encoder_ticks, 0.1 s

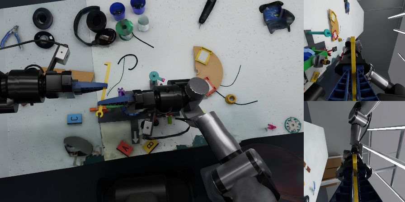R joints -30 -19 24 -61 -137 77 67, 349 68 279, -3 96 28, -1 -28 96, 7. L joints -47 57 -48 -75 -30 -64 -80, 395 65 277, -1 -97 -26, 0 -26 97, 15. Camera 241 -57 859, 17 -2 -99, -11 -99 0
1706,1828,2320,1349,489,2925,2815,7,1513,2693,1497,1199,1712,1314,1136,15

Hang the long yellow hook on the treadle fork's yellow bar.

1706,1828,2320,1349,489,2925,2815,0,1514,2696,1500,1204,1715,1303,1138,23
